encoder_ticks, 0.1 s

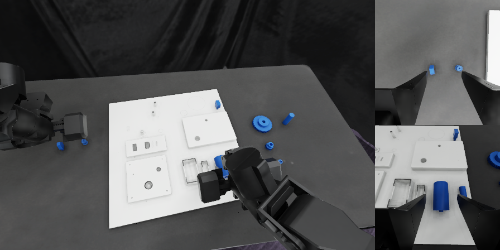R joints 30 79 36 -8 18 21, 316 -127 62, 67 4 -74, 5 -100 -1, 51. L joints 7 120 97 -49 2 5, 472 299 68, 31 1 -95, 2 -100 0, 56. Camera 171 22 537, 51 -12 -85, -18 -98 4
2395,2948,2459,1955,2251,2291,51,2123,3413,3150,1492,2067,2106,56

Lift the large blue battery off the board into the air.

2393,2957,2452,1969,2249,2286,52,2123,3413,3150,1492,2067,2106,55
